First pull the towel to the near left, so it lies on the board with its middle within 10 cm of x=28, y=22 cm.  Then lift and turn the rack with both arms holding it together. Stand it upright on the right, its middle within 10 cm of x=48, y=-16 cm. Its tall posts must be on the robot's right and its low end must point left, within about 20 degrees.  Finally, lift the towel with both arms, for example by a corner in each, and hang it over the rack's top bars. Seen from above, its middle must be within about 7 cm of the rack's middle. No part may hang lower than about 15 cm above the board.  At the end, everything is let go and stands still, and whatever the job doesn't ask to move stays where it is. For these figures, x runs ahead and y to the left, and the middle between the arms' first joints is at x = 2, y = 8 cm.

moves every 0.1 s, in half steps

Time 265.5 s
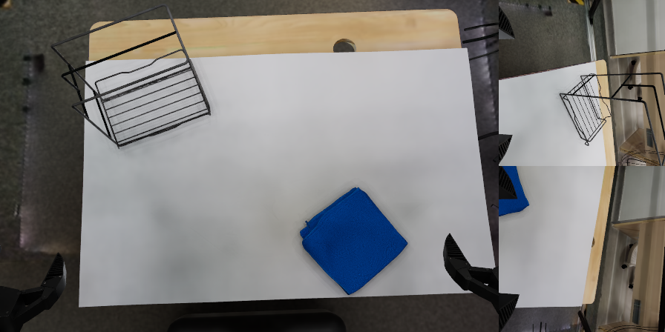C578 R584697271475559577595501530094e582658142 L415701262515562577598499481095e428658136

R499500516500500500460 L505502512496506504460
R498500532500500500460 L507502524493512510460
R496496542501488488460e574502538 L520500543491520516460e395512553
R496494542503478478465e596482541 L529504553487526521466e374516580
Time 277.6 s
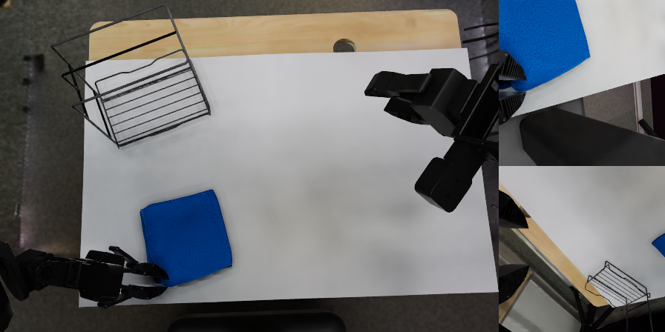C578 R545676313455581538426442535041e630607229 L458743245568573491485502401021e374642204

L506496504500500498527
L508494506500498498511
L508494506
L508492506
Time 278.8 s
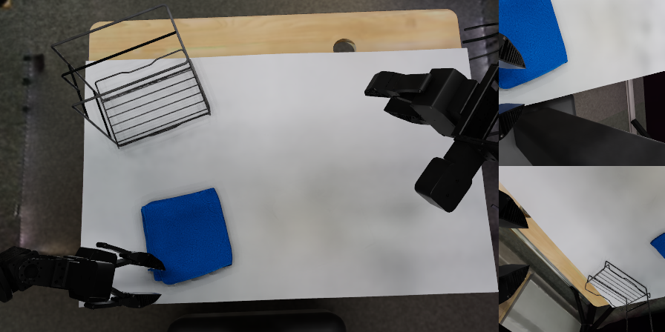C578 R546676313455581538426442535041e629607229 L459728246569572492486502401039e371631202

L500500498
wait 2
R490500501502492498500 L496486500
R480498503504484496500 L496472500
R468496508508474492500 L496454504
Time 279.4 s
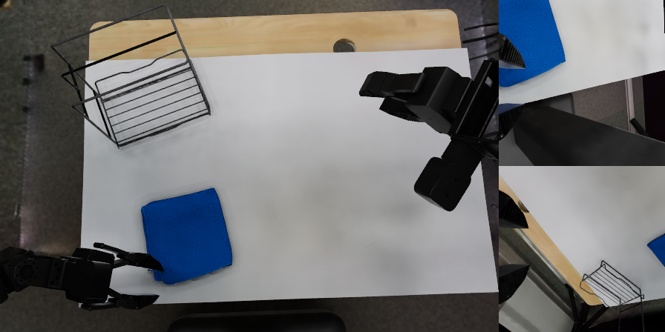C578 R543675313454581536422443528041e628605232 L459724246569572491486501401039e371627201

R462496510509466490500 L496442506
R460496510511464489500 L495436512502498504500
R462496510511466489500 L495438514502496508500
R460496508509466490500 L497436518502494510500
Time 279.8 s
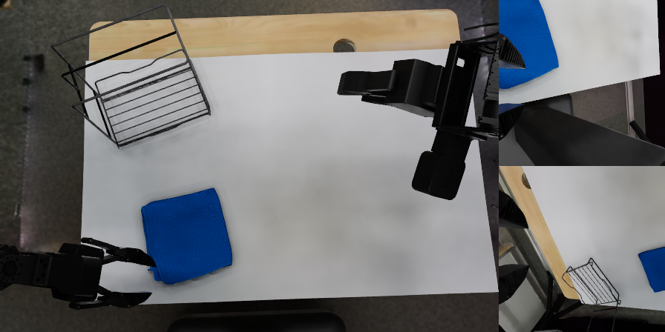C578 R534674315451582531414448502041e621599242 L458712248566574493489501401039e370618199

R458496510512464491500 L495436522501494512500
R458496510512464491500 L495438526503494512500
R460496508512466491500 L496440530505494512500
R458494510514466493500 L494442532503492514500
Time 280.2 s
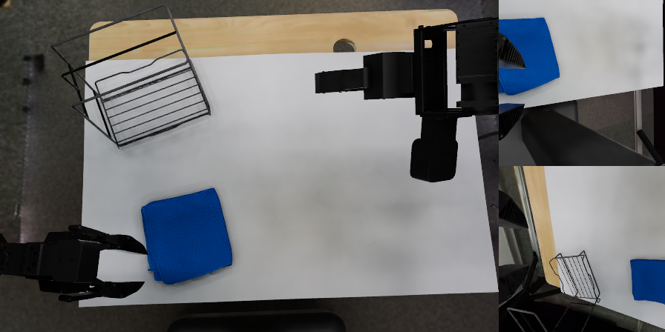C578 R526673317449582525415455474041e613594250 L456700253560580497495500400039e370611197

R458496508512464495500 L494444538503492514500
R458496506512464495500 L494446542505494512500
R458496508512466493500 L496448546505492512500e499502516
R456494506512464495500 L495450550505492512500e499514524
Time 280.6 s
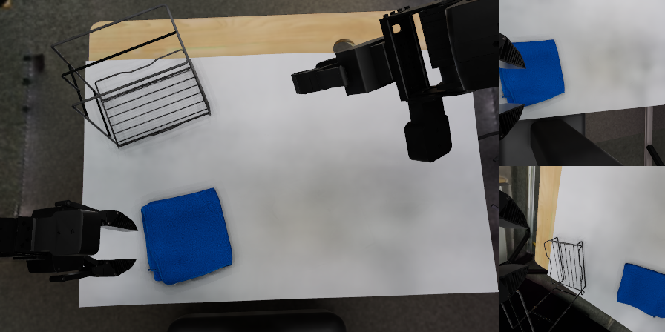C578 R517671318446582519423462448041e604591257 L455689261552586501501501400039e370611199

R456494508514464497500 L494454548503494512500
R458496508514466497500 L495458552502492510500
R456496504514466497500 L495458558506490510500
R456496504514464497500 L493460562506490510500
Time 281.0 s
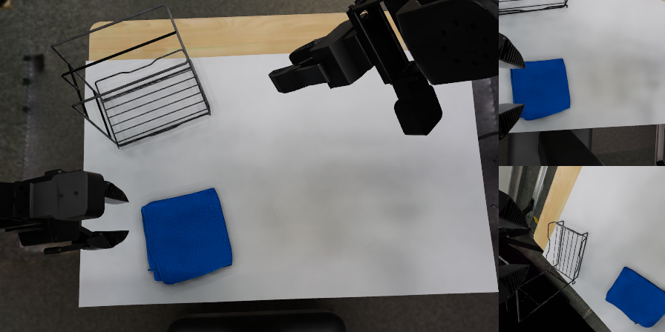C578 R509670320444582513439470426041e596589262 L453682271544590505507502400039e371622207

R456496506514464499500 L495462562504492510500
R454496506514466501500 L495466564504490510500
R454498504514466501500 L495470562504490510500
R454498504514464501500 L493474560504490510500
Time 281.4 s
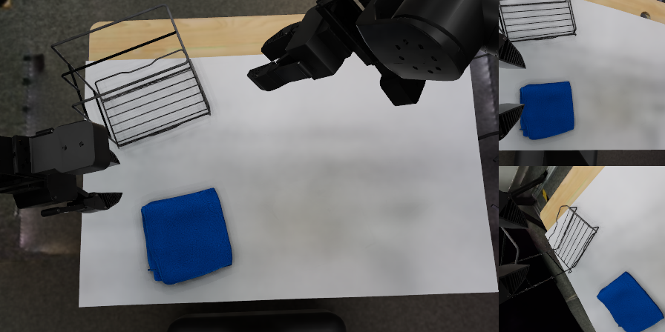C578 R500669321441581507461479410041e589589265 L451675284536593510514506401039e375632221

R456498504514464501500 L493478560502490510500
R456500504516466501500 L491480563502490510500
R456500504516466503500 L489482565504490510500
R456502502514466503500 L489486565504490510500
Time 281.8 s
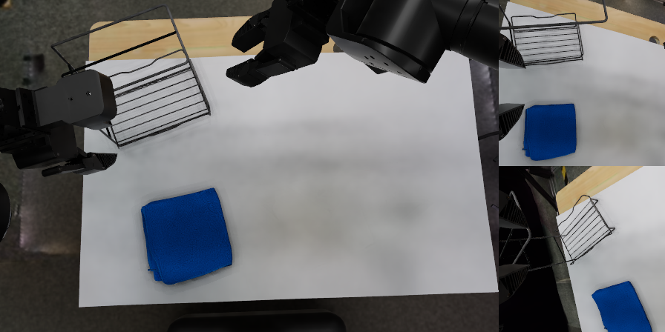C578 R492668323439579501486491401041e583589268 L449671296528595515521510403039e380630232

R456504504514466503500 L489490563503490512500
R456504502516466505500 L489492563503490512500
R458506502516466505500 L489494565504490510500
R458508502516466505500 L487498565504490510500
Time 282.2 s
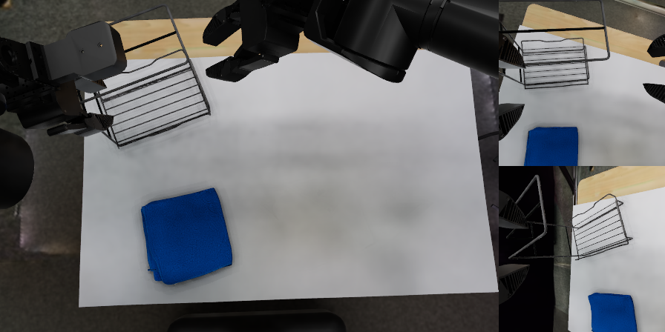C578 R483668324437577495512504401041e578592271 L447670309520596520526514405039e385627241

R458510502516468507500 L487500565502488510500
R462512500514470507500 L489504559502490510500
R468514500512474505500 L491506551504492508500
R474512499508480504500 L492508540502492508500
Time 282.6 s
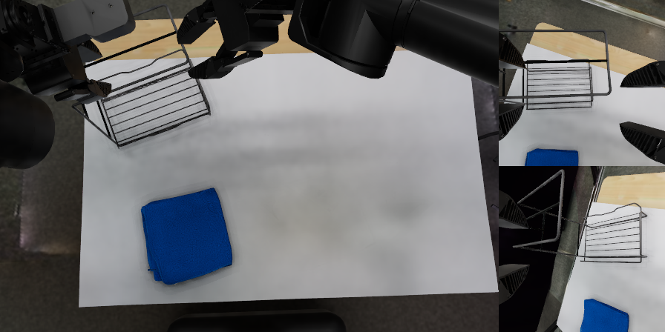C578 R476669324435575490532515406041e573596273 L445670321512596523532518407039e389625248

R486508499504490502500 L495504522
R486510499 L497506516502498502500
R482514497 L495510518502496502500
R480516495500496500500 L499514516
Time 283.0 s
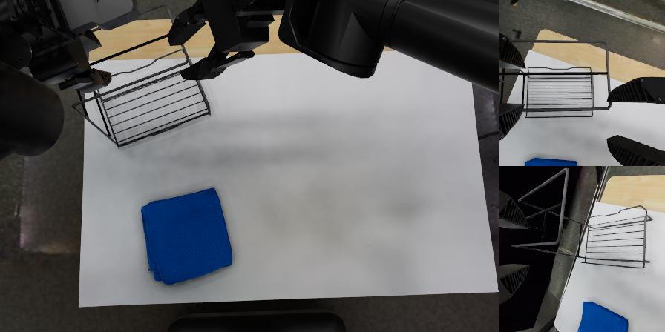C578 R473671324435575490534517408041e570598274 L444671325510596525533520408039e391625250

R484512495e494522506 L499512512500498504500
R488510497e498520506 L497510510
R486506495 L499508510502498502500
R488508497 L497506510
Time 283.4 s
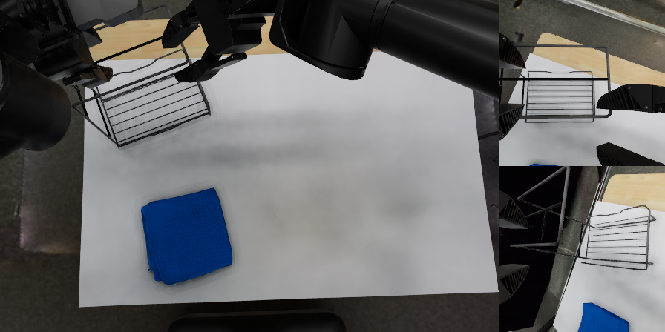C578 R470673324435575489535517408041e569600275 L444673327508596526534522408039e393625251

R488508497 L498508508500498502500
R490508499 L499508510
R492506498500498502500 L498506506
R494504496 L498502504
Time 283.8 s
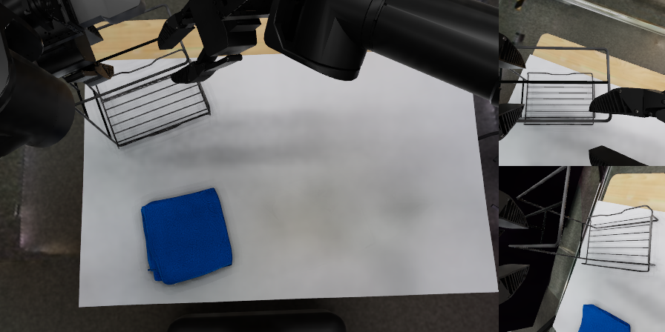C578 R469673324435575489535517408041e568601275 L444674328507596526534522409039e393625252

R496504496
hold
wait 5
R496506500 L498508502
R492512500 L496514506500498500500
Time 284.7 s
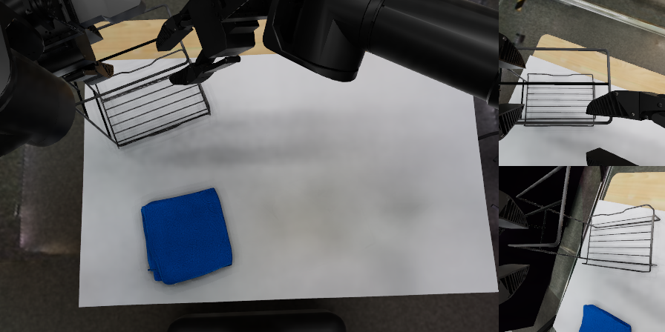C578 R468675324434575489536518408041e567602275 L444675328507596526535522409040e394626252

R486526503 L496528508
R486532503 L499532510
R488532501500500498500 L500532506
R496518502 L500518502
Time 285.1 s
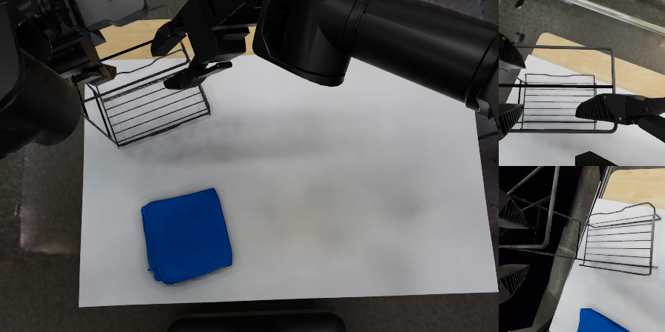C578 R465680324435575489536518408041e564606276 L443680330506596526535522409039e394629252

R496514500 L500514502
R496516502e502520502 L500514504
R496518500e502524504 L502516502
R496512500 L502514502
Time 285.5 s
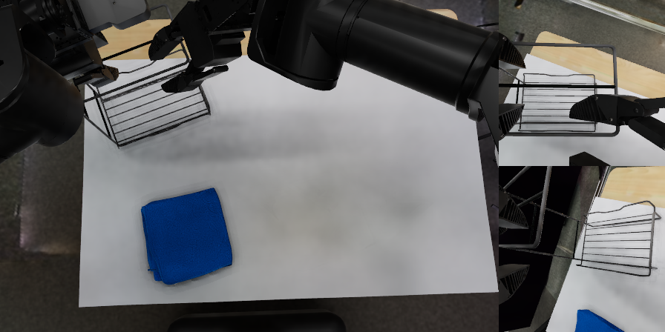C578 R464683324435575489536518409041e564609277 L443683331506596526535522409039e395631252

R498510502 L500512502
R498510502 L500510502
R496510500 L500510502
R498510500 L502510502
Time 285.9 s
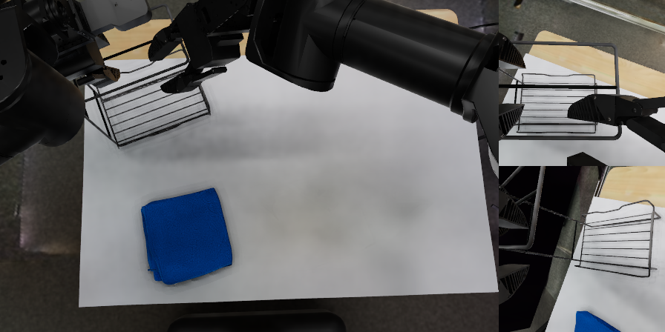C578 R463684324435575489536518408041e563610277 L443685331506596526535522409040e395632252

R498508500 L502508500
R500504500500502500460 L502502500500498500461
R502502500500502500460e506510500 L500500500500498500461
R504502500500500498470e506510500 L500500500500500500471
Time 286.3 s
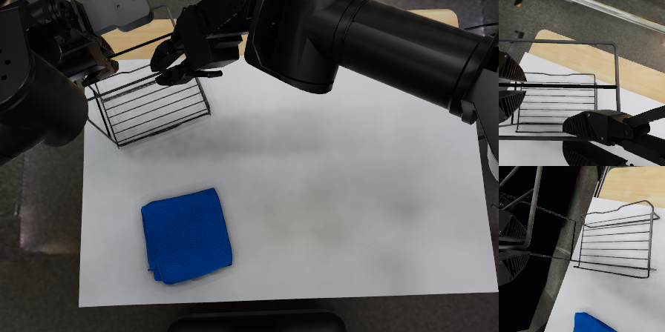C578 R463685324435575489536518408008e563611277 L443686331506596526536522409006e395632252

R500500500500500500489 L500500500500500500490
hold
hold
hold
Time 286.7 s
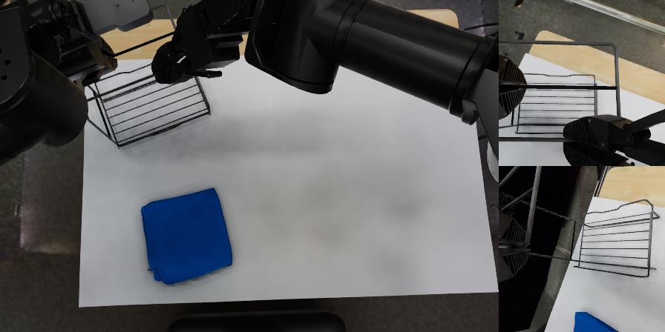C578 R463685324435575489536518408005e563612277 L443686332506596526536522409003e395632252

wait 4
R500486500 L500484500
R500470500 L500470500
R508452496500512500496 L512452503502512500498
R515444487500522500496 L520444503504522500498
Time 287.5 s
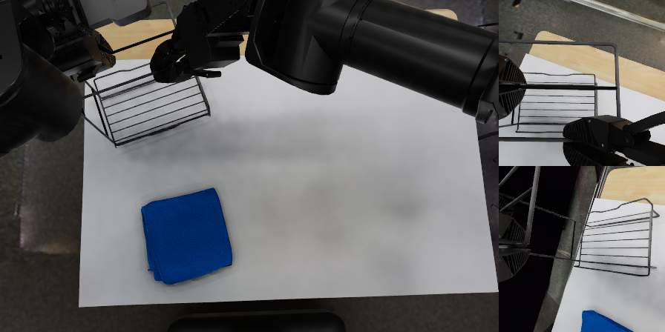C578 R464681323435575491532517407005e565608277 L444682331507597525533521408003e395629253

R521456481502528500496 L530456500504530500498
R521472479504530500496 L534472500502534500498
R523484475502530498496 L536486498500536500498
R521486477502532498496 L536488498500534500498
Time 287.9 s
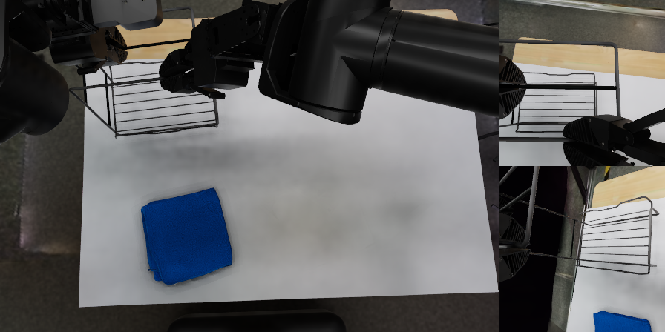C578 R468675318434575506510516402005e575601274 L450676331513596523511522403003e394626252

R519488479502532500496 L536490498502534500498
R519490479504532500496 L538492498502534500498
R519490481504532500496 L538492498500534500498
R517490483502530500496 L538492498500534500498
